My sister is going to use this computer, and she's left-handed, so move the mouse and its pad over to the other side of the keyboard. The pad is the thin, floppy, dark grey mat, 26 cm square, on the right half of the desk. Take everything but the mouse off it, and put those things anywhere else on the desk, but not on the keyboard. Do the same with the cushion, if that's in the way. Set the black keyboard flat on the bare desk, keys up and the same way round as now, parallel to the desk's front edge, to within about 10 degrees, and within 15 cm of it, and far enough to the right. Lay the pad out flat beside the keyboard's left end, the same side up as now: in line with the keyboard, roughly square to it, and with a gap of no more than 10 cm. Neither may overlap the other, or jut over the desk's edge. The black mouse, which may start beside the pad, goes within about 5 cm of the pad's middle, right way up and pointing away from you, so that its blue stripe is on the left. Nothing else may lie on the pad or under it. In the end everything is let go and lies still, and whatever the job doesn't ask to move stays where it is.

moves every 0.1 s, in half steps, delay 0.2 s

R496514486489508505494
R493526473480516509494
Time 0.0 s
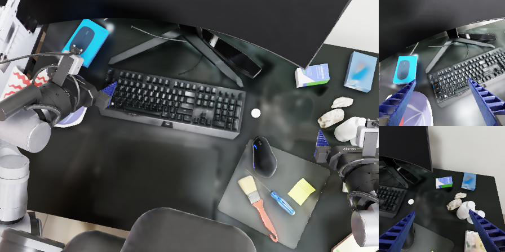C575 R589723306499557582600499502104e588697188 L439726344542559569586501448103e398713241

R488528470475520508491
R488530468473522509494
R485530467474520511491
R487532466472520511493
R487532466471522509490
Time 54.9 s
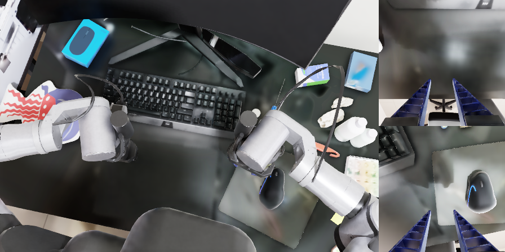C575 R534761287500600499589500454045e581682247 L449755293500600501599500484045e388679278

R489498507
R493500504
hold
hold
hold
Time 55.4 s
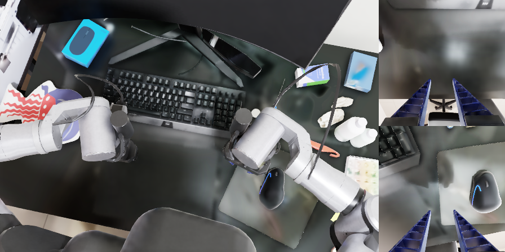C575 R532761288500600499589500454045e579683248 L449755293500600501599500484045e388679278

R501522502
R501544502
R501554496
R501548496
R499540496
R499524496
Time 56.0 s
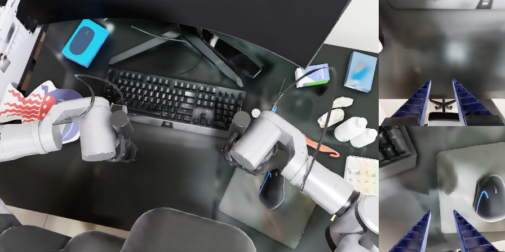C575 R532770288500600500589500454045e578686247 L449755293500600501599500484045e388679278

R499520498
R500522500
R499522496
R499518498
R499514498
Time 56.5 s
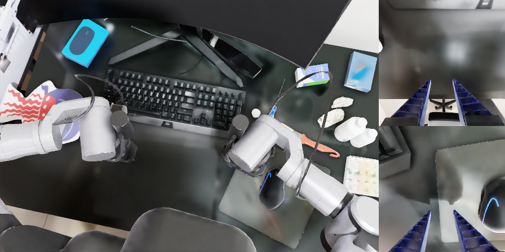C575 R532776288500600500589500454045e576689247 L449755293500600501599500484045e388679278

R499510498
R499510498
R499512498
R499514498
R499508498501498502460
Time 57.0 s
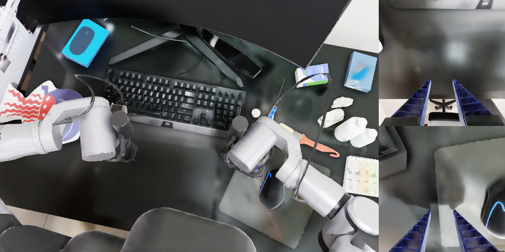C575 R532778288500600500589500454045e576690246 L449755293500600501599500484045e388679278

R499504498501498502460
R502502499500500500469
R499500498500500500488
R501500498500500500492
R499500498500500500492
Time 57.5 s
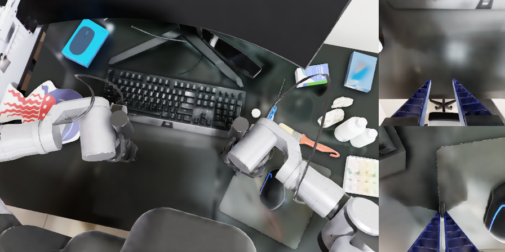C575 R532779288500600500589500454008e576690246 L449755293500600501599500484045e388679278

R501502498500500500492
hold
R492494492500496500492
R483486484499494498492
R471488475500486500492
R463492470501478502492
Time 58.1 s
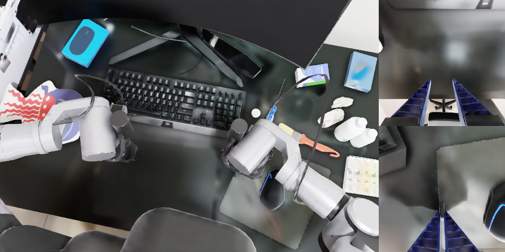C575 R530778285500600500590500457008e575690246 L449755293500600501599500484045e388679278

R457496468500476500492
R453498471500476500492
R446496481501480502492
R444496490501486502492
R439498495501488502492
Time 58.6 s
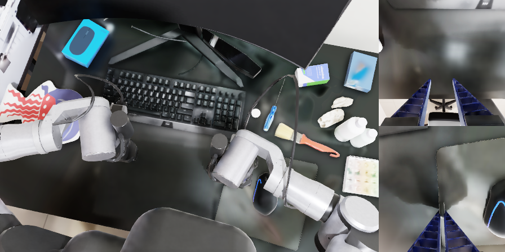C575 R521778278500600499596499473008e572692247 L449755293500600501599500484045e388679278

R442500499502490499492
R443498502502492499492
R447498503501492502492
R464498505
R472500503502496499492
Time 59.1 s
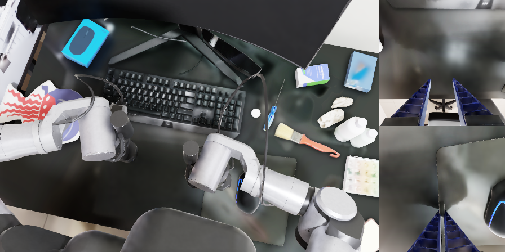C575 R507778277500600499598500482008e563694251 L449755293500600501599500484045e388679278

R472500503502496499492
R472500503
R479498506500496500492
R485498504
R486498504
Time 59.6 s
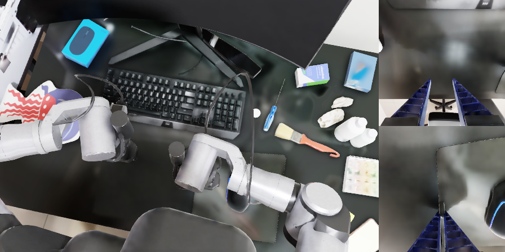C575 R501778277500600499599500485008e558695253 L449755293500600501599500484045e388679278

R486500502
R484502502
R485502504
R483500505
R486498504
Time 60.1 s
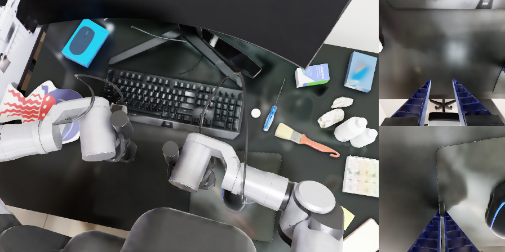C575 R499779277501600499599499485008e555695254 L449755293500600501599500484045e388679278

R493498504502498501527
R495498503502498501527
R497498503501500502520
R497498503
R499498502
